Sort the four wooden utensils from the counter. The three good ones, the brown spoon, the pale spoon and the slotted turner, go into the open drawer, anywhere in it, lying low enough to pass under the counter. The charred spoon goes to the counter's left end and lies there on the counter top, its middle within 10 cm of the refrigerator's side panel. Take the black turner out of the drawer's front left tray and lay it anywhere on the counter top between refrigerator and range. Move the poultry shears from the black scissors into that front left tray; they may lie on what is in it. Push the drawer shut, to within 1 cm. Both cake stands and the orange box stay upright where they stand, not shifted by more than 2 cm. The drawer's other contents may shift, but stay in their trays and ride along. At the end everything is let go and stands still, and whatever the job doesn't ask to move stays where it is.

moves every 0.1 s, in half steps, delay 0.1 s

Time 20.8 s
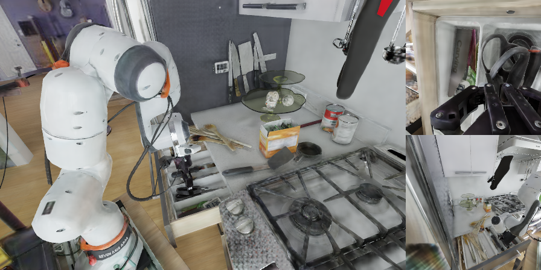C534 R472675394514587452468549581008e454522354

R504376500498494496492
R506392496498494494492
R509412488496492490492
R509442484496492490492
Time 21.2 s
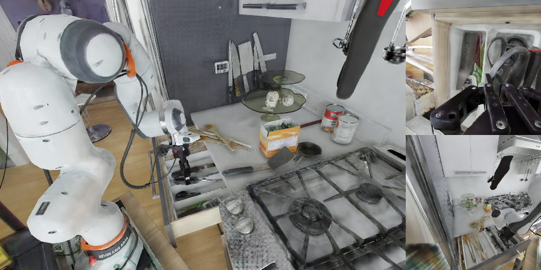C534 R471661396511588454468547582008e436514353

R507464486496494494492
R502478490496496498492e454496502
R498486496
R494490502
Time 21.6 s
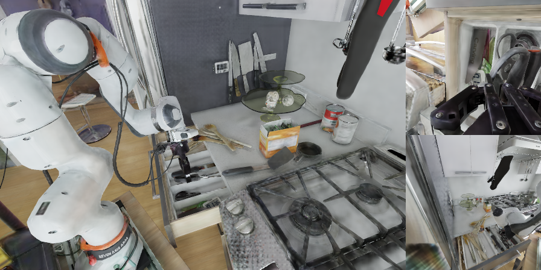C534 R473657394516587453469550581008e423512353

R494490502
R494490502
R498490502
R500490500
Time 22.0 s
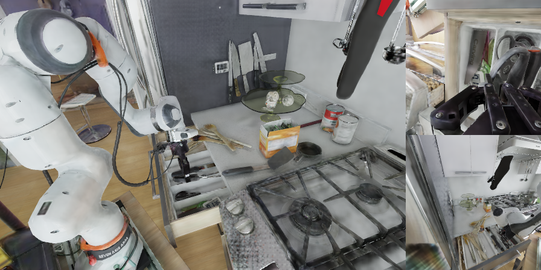C534 R472657394515587453468549581008e422512353

R502492500
R500494498
R500496498
hold
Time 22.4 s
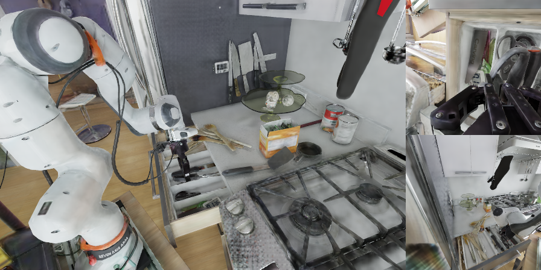C534 R472656394516587453467550580008e421512353

hold
hold
hold
hold
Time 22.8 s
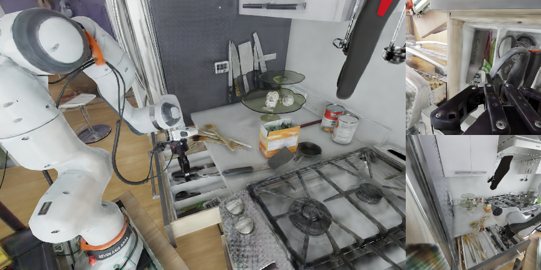C534 R472655394516586452468550580008e421512353

hold
R493502520
R486502539498500500492
R474502581494500498492
R463506616494500496492
R451512652494502496492
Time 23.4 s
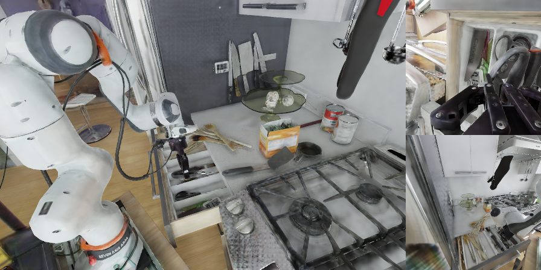C534 R471654397517585450467552578008e424512354

R444518675494506500492
R446528679494508500492
R452536676492508498492e630626632
R466570636494508498493e596622626
